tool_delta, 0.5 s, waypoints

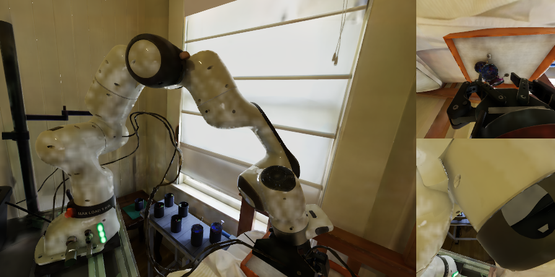R 305 451 399, 43 88 20, -67 16 73, 80. Camera 556, 2 22 97, 100 -7 0

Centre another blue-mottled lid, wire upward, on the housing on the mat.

R497483526499499449499
